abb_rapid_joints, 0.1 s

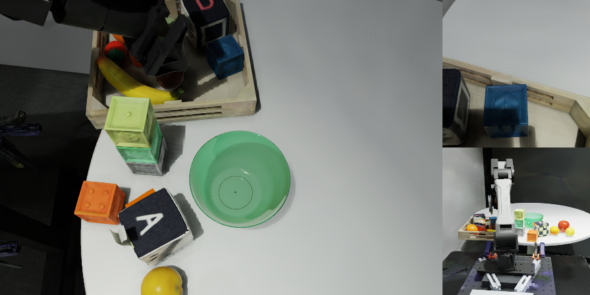R joints 12 136 102 -5 -9 -4, 588 148 119, 72 31 -62, 37 -93 -4, 74. Camera 645 -240 543, 2 43 -90, 100 -7 -1
MoveAbsJ [11.9,135.6,101.9,-5.5,-9.3,-4.3], vmax, fine, tool0;
g_MoveTo 74.0;

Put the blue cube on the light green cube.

MoveAbsJ [12.4,137.2,102.7,-2.9,-10.3,-5.3], vmax, fine, tool0;
